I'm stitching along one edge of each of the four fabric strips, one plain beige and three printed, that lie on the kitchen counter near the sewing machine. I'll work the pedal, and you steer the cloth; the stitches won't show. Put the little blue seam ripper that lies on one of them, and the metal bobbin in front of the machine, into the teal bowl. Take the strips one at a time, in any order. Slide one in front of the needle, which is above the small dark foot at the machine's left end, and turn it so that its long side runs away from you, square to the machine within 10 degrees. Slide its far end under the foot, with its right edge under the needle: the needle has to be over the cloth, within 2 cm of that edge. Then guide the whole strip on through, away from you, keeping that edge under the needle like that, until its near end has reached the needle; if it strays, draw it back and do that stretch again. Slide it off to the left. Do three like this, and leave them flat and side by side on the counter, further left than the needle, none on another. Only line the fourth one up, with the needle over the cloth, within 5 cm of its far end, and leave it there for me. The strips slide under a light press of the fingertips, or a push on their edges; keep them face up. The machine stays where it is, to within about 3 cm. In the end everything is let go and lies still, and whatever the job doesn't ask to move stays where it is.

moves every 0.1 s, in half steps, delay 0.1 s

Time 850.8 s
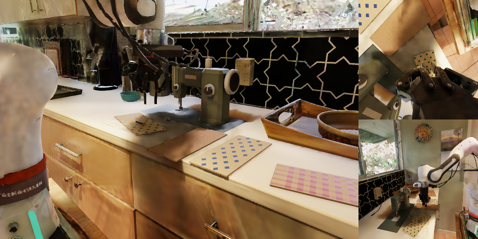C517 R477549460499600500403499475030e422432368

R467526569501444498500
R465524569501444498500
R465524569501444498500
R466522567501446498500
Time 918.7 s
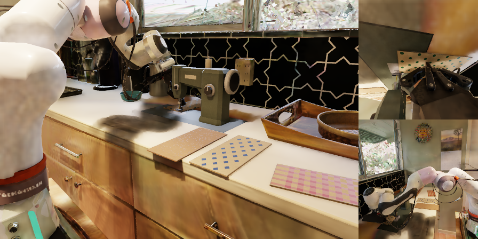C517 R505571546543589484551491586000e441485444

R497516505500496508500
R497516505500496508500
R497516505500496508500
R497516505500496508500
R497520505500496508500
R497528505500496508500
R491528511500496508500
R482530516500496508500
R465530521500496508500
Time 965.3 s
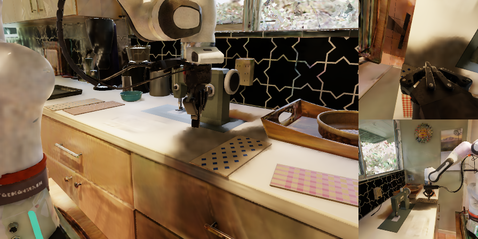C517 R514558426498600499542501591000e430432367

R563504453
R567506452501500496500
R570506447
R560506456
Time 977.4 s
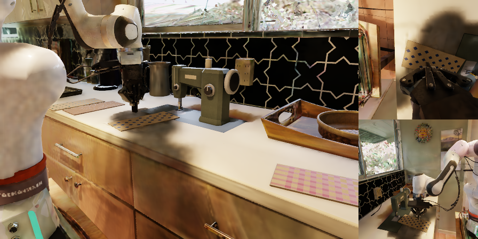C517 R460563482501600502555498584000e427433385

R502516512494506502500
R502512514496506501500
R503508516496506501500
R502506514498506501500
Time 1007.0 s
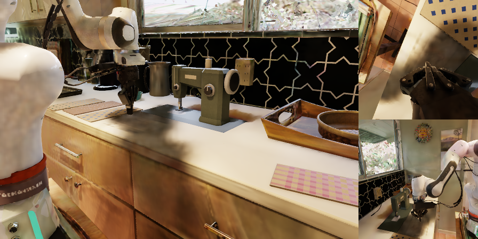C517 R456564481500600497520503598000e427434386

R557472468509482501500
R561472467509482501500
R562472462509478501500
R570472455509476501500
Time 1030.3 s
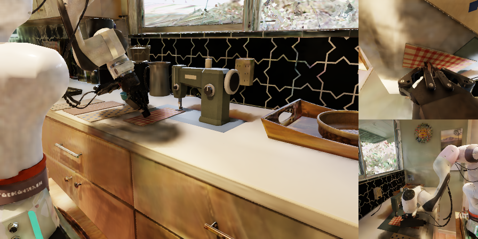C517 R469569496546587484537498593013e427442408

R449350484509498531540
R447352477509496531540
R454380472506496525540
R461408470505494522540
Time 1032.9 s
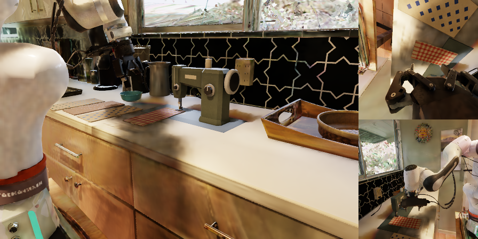C517 R460543493528595489536500593089e425434389

R502500508
R502500506
hold
hold
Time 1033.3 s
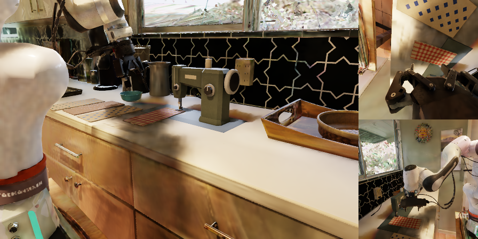C517 R460543494529595490536499593089e425434390

hold
hold
hold
hold
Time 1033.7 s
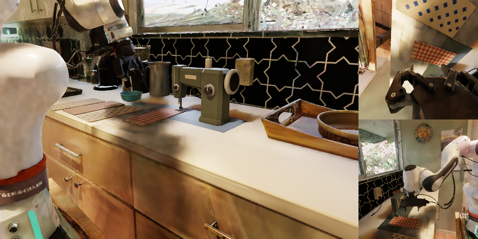C517 R460543494529595490536499593089e425434390

hold
hold
hold
hold
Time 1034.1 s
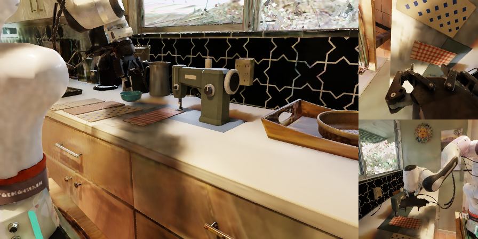C517 R460543494529595490536499593089e425434390

hold
hold
hold
hold
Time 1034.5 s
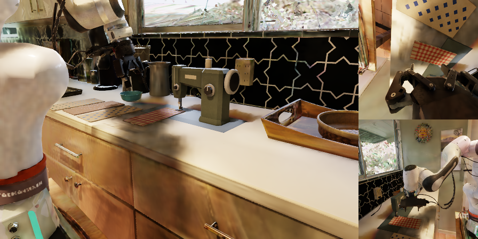C517 R460543494529595490536499593089e425434390

done
